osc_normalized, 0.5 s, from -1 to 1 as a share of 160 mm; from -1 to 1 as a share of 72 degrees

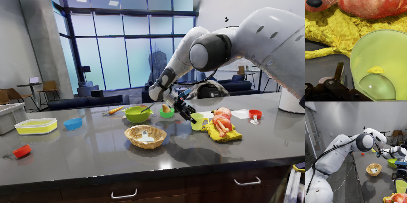R 485 -250 56, -77 -23 -60, -31 95 3, 84. Camera 107 413 387, 74 -62 -26, -66 -75 -7

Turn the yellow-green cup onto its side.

[0.000, 0.000, 0.000, 0.001, -0.002, -0.003, -1.00]
